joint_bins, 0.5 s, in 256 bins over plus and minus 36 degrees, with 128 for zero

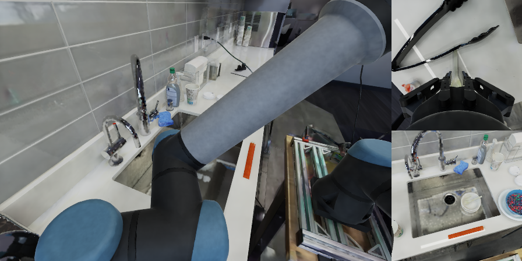R joints -147 -57 100 -132 -90 -32, 446 449 213, 0 0 -100, 91 -42 0, 28. Camera 317 475 698, 30 -74 -60, -91 -40 4

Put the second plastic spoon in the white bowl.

128 128 128 128 128 128 84
